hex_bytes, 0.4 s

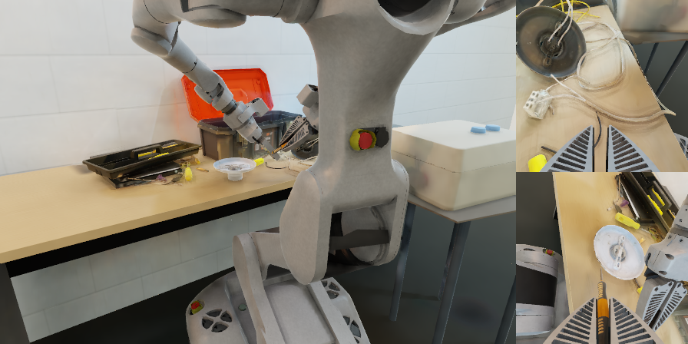R 86 281 1029, -63 75 20, -29 -46 84, 14. L 61 352 1156, 62 75 24, 36 0 -93, 16. Camera 406, 0 34 94, 100 0 0

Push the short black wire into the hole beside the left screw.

800800800800800800FFF7F57FC872800800800DC9
